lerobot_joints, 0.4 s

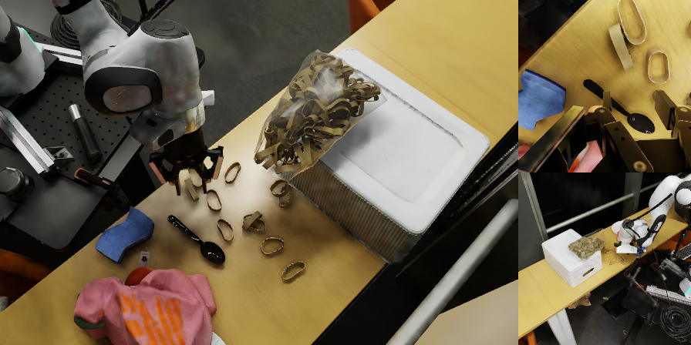R joints -1 21 -5 -136 -55 163 103, 525 -49 74, 19 -27 -94, 83 56 0, 49. Camera 821 -320 900, -21 40 -89, 87 49 1
{"j1.pos": -0.6, "j2.pos": 21.2, "j3.pos": -4.8, "j4.pos": -136.0, "j5.pos": -54.6, "j6.pos": 163.2, "j7.pos": 103.2, "grip.pos": 55}

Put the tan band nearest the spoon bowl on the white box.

{"j1.pos": 1.1, "j2.pos": 25.8, "j3.pos": -5.4, "j4.pos": -132.1, "j5.pos": -61.3, "j6.pos": 167.6, "j7.pos": 100.2, "grip.pos": 54}
